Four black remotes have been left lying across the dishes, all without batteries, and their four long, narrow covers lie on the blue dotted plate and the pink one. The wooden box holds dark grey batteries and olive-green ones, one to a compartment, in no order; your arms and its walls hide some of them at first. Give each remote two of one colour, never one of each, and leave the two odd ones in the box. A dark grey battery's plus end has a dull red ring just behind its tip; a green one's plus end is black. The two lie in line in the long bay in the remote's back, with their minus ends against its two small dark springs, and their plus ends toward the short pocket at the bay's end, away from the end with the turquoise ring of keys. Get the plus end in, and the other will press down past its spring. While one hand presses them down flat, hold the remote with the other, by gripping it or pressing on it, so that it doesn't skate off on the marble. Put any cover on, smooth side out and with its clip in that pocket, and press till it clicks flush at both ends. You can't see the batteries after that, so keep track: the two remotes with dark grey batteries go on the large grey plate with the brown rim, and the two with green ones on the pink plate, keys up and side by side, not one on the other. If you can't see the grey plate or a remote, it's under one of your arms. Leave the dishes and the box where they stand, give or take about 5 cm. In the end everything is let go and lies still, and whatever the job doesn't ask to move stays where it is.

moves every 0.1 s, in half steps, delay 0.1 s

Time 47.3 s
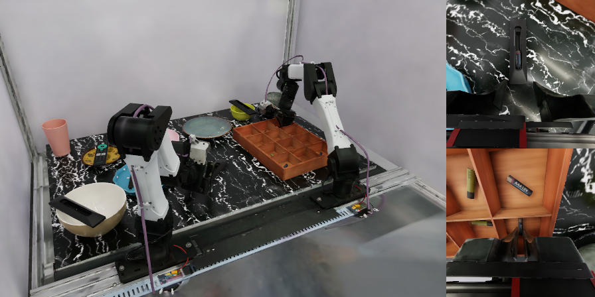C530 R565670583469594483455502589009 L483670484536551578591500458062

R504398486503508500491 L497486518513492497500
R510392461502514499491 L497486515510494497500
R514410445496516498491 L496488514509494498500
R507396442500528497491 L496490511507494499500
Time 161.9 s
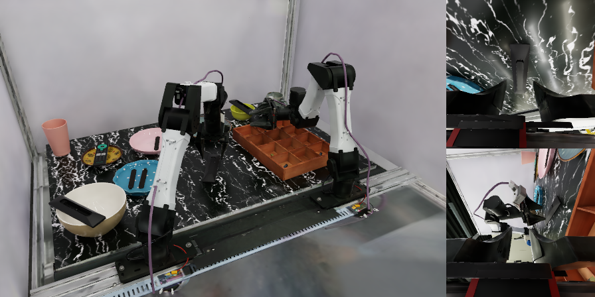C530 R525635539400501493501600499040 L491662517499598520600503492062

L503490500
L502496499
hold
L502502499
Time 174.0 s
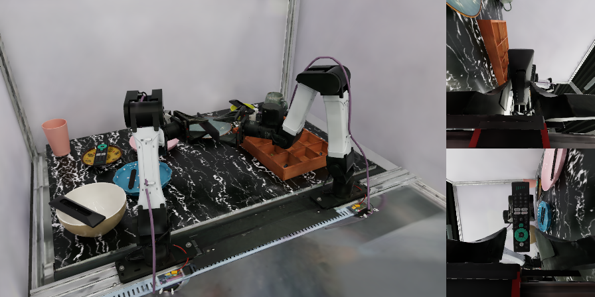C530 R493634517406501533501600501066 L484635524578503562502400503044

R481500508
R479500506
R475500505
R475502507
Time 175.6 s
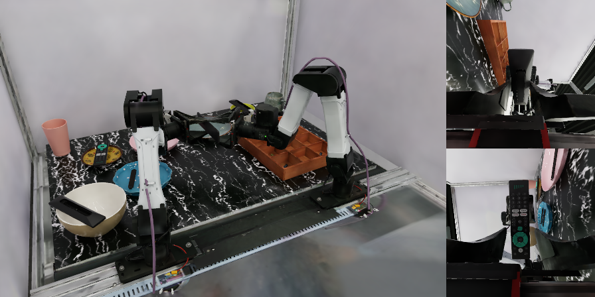C530 R489634517406501535502600500066 L484634524578503562502400503044

R500498500501500502462
R500498500501500502462
R500496500501500502473
R500498500500500500486
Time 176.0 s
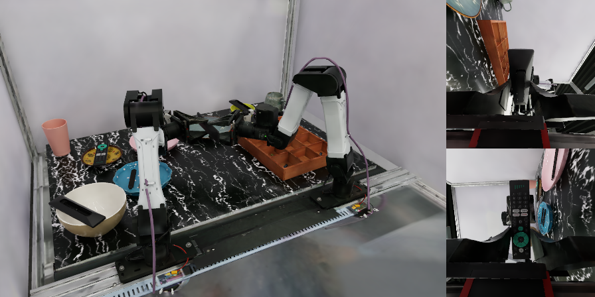C530 R489634517406501535501600500044 L484635525578503562502400502044

R500498500500500500486
R500498500500500500486
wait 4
L500500500499500498522
L500500500499500498522
L500500500500500500520
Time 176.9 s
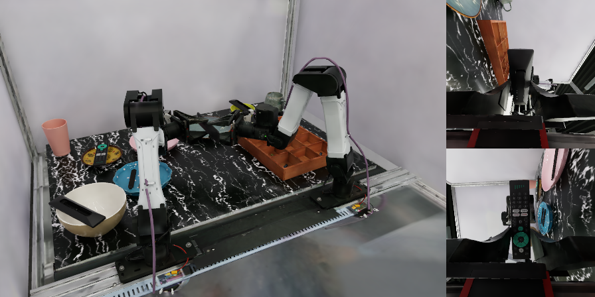C530 R489635517406502535502600500044 L484634525578503562502400503063

R502494499
R500490500 L500504500
R502490499 L500504500
R502490499 L500504500
R502490499 L480504491
R502490499 L461504480
R500490500 L442504470
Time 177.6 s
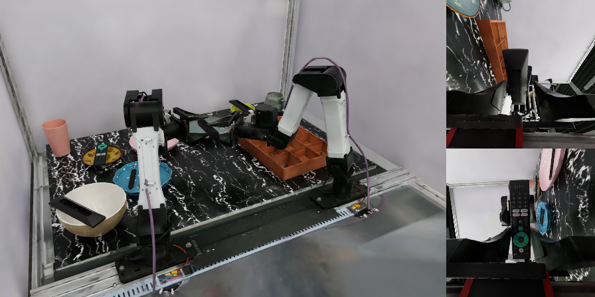C530 R489635517406503535503600499044 L483634524578503562501400503065

R500490500 L431506463
R502492499 L434504448495498509495
R502494499 L443506430487496519495
R500494500 L460506432484496521500
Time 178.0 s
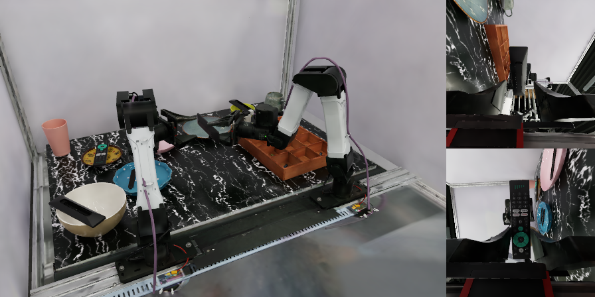C530 R489634517406502535502600500044 L472633518575506565504400504061

R502502524507498492490 L459510430480494526500
R501508548512496483490 L456532427471492528500
R499510555515496480490 L459554430464492522500
R501516561519494469490 L455558423459490523500
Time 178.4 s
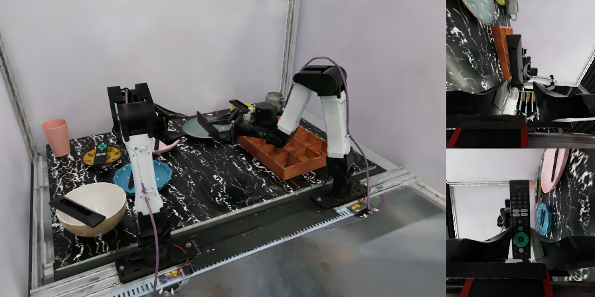C530 R488633522407502536504600505044 L465627510570517569518402506060

R500528551520490461490 L454558418458490524500
R500532538517488461490 L461554426461490522500
R503530542518486459490 L455540423463490525500
R507534546519488456490 L453528423467490526500
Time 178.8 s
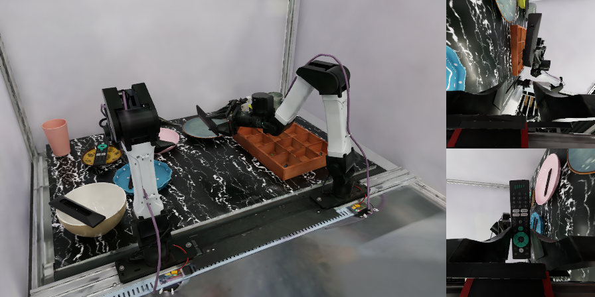C530 R487634532407512535519597516044 L457632499561537570530407523060

R507534538517488461490 L457522432470492524500
R508532542518488459490 L455520426469490525500
R508538542517486455490 L456522420466492525500
R509536536516488459490 L461520426468492521500
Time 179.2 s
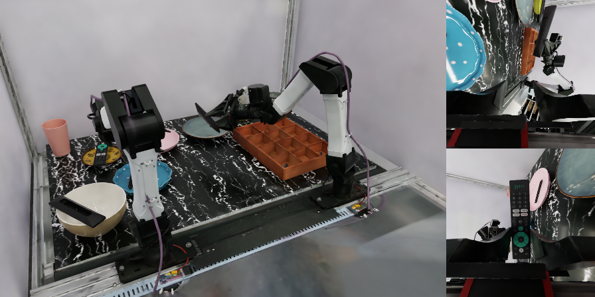C530 R487634541409521535532590529044 L449632489549552570540415535060

R510540544516488456490 L457518422469492522500
R512556544513488453490 L456516417468492524500
R513562538509490454490 L461514426471492521500
R515564544509490454490 L458512423469492522500
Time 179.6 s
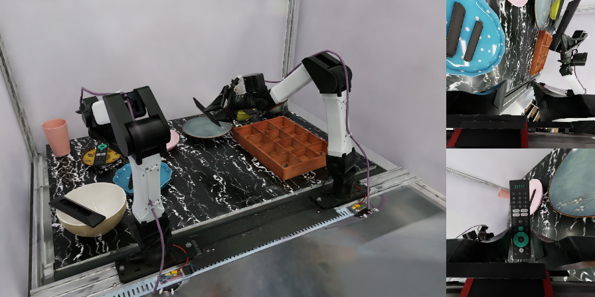C530 R486633549412530536544581540044 L441632480537565567548425546060

R518568545511490450490 L457512419468492524500
R517564540510492456490 L462510425472492520500
R518560547512492454490 L457508422471490521500
R522562549512492451490 L456508417469490522500
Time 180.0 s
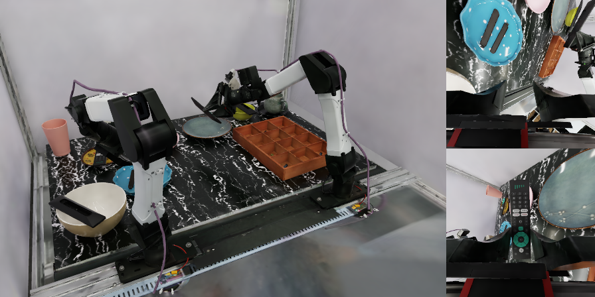C530 R486636555415539536552570548044 L435633472525574563553436555060

R521558548510494456490 L462508428471492518500
R523558551512494454490 L458508423471492521500
R528562550512494451490 L457508419468492521500
R525558544510496456490 L462508425471492518500
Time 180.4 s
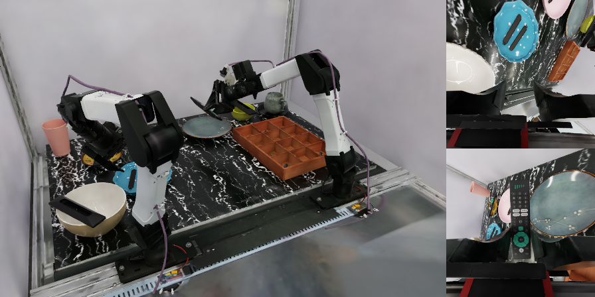C530 R486637564421548539561555557044 L428633462510582556557449564060

R526558548512496454490 L457504422471492521500
R530560550512496451490 L457506419469492522500
R527554545509496457490 L461504426471492518500
R529556549511496453490 L458504423470490520500
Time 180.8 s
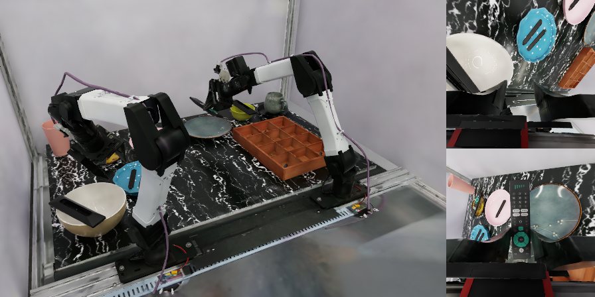C530 R485639573428554544567538563044 L420633452494588548558464573060

R533558550511496450490 L454504421471490521500
R531554544509496454490 L459504428473492517500
R531562544509494454490 L455504423472492520500
R535570536509494454490 L458504426471492518500
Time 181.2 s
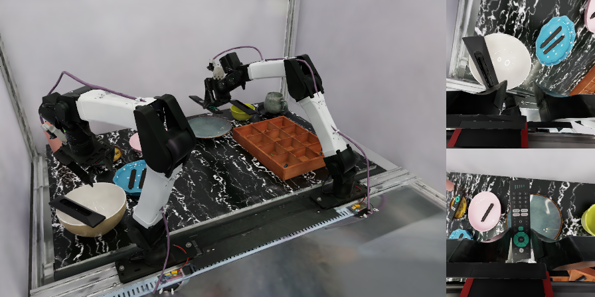C530 R485641581436560549571521567044 L413632443480590538557479580060

R533570535507496455490 L459504428473492517500
R533578522504498463490 L469514443476494515500
R530580509499498470490 L478524456480496511500
R527576501497498477490 L483532470484498505500
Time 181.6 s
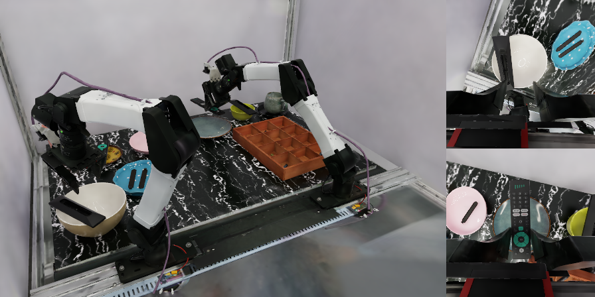C530 R487647587444564553572505569044 L407632434468590528554493584060

R524574498495498481490 L487536474486498501500
R520574496493498482490 L488534479487498500500
R520576496492500484490 L488532482490498500500
R519578495493500485490 L491530482490498500500
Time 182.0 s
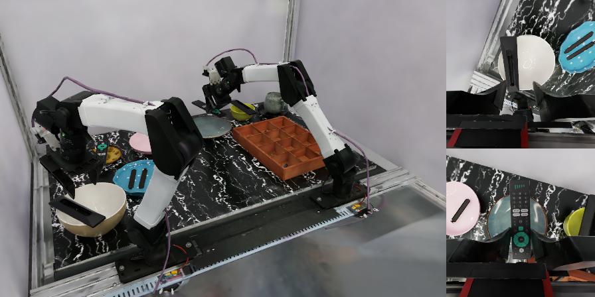C530 R488649588446565554572502570044 L406635432465590525554497584060

R519576495493500485490 L491528482490498500500
R516574495494500487490 L492528484490498500500
R516564495493500488490 L494526487490498498500
R515558493491500489490 L497524487492498496500
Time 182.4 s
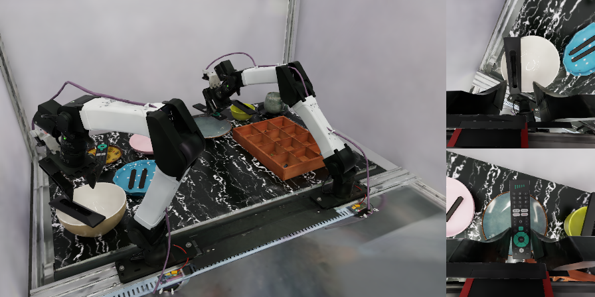C530 R488652588448565555572500569044 L405636431462590523553500585060

R515556490491498489490 L500520490493498495500
R515554490491498489490 L501520492495500494500
R515554490491498489490 L501518492494500492500
R514554489491500489490 L502518493494500492500
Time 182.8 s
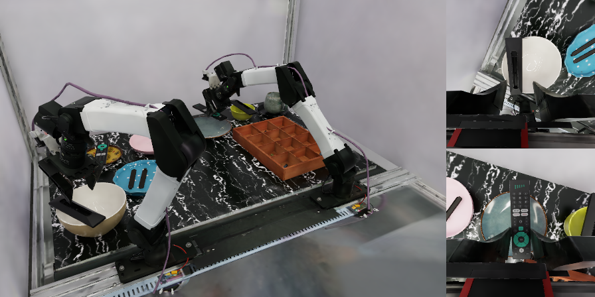C530 R488653588448565555572499570044 L404637431461589523552501585060

R514552489490500490490 L502518493494500492500
R512538490491500492490 L503516495497500493500
R509518495496500495490 L503512495498500494500
R506502495 L503506497
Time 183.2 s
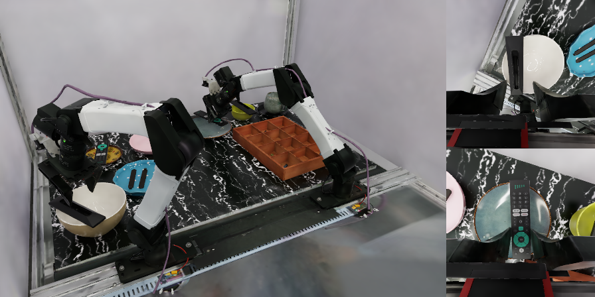C530 R490660587450570552571499570044 L404639430463591521552502585060

R505494496
R502490499
R501486502
R501486502
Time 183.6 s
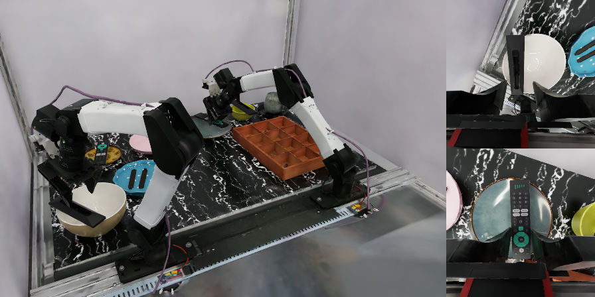C530 R490662587451571551571499570044 L404639430463591520552502585060

R501486502
R498486501
R498484501
R498484501
R498484501
R497484503
R497484503
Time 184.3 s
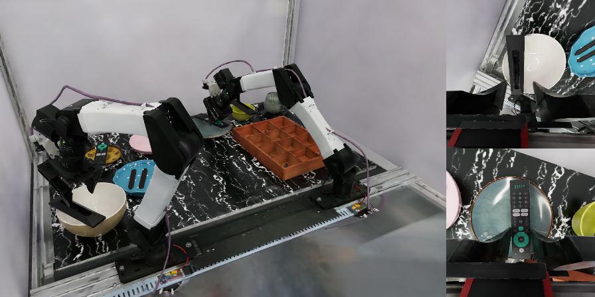C530 R491662586451571551571499570044 L404639429463591520552502585060

R501490504 L494504489
R504496505 L486506480499496498500
R504504505 L486520483
R503510503 L490532490
R501514504 L493536501
R499514506 L488530504504502505500
